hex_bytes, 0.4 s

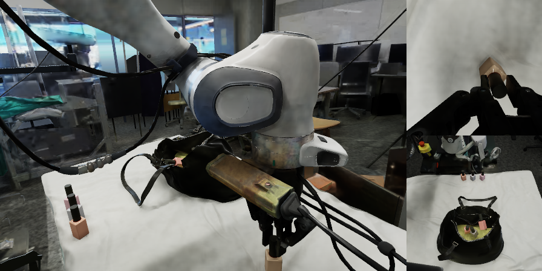R 109 326 341, -1 100 0, -55 0 83, 26. Camera 395, -2 32 95, 100 5 0

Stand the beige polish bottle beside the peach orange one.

85E85F6F3800800800FEF
